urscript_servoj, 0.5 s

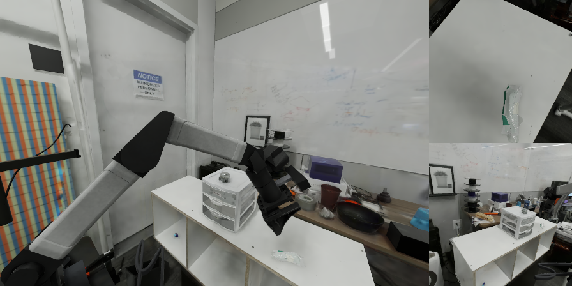R joints -30 134 114 -37 12 23, 470 -291 115, 36 -45 -82, -82 -57 -5, 56. Camera 49 -395 444, 75 63 -19, 64 -77 2
servoj([-0.5188, 2.3383, 1.9890, -0.6432, 0.2142, 0.3997])
rq_move(61)

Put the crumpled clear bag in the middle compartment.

servoj([-0.5141, 2.3886, 1.9966, -0.6417, 0.2224, 0.4021])
rq_move(60)
